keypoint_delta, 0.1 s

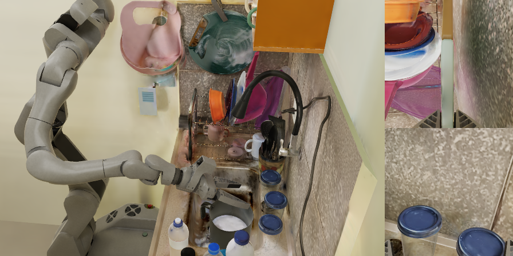R 173 950 971, 90 42 8, 14 -12 -98, 106. L 134 521 1583, 48 88 3, 11 -10 99, 11. Camera 1246, 0 56 83, 100 0 0

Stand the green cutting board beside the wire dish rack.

R539498467483527506476542482 L513550502499501496501500519
